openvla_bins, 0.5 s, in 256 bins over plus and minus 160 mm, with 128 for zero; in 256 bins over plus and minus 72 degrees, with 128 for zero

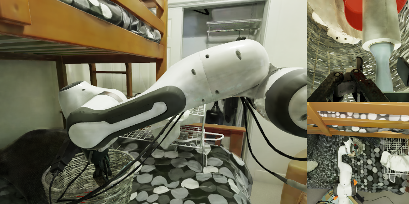R -155 267 573, 18 90 39, -17 -36 92, 50. Camera 596, 0 -98 -22

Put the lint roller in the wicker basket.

130 128 128 128 128 128 174
